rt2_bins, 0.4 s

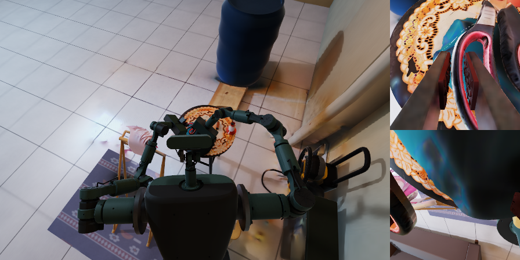R 485 -36 87, -1 40 -91, -60 -74 -32, 86. L 568 36 111, 42 -60 -68, -83 -56 -1, 10. Camera -110 -21 1241, 49 0 -87, -3 -100 -2

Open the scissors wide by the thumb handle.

0 126 114 126 128 115 157 0 128 128 128 128 128 128 255
